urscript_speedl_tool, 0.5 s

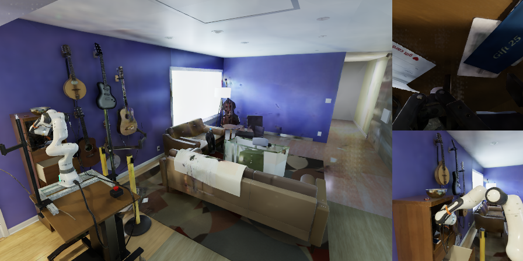R -1857 776 2072, -54 84 6, -11 0 -99, 70. Camera 1016, 0 28 96, 100 0 0

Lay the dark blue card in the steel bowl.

speedl(in_tool([0.003, 0.024, -0.063, 0.40, -0.07, 0.62]), a=5)
rq_move(51)
